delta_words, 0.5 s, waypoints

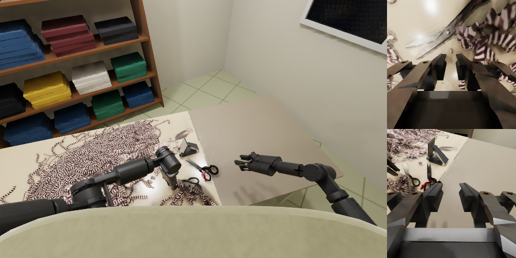R 226 767 424, -48 69 53, 74 1 67, 31. L -138 912 349, -1 100 -1, 69 0 -72, 19. Base. Camera 944, -1 77 64, 100 2 0

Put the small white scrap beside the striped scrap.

R right 0 tipaway 0 open 1 L right 4 down 6 away 2 ccw 3 open 1
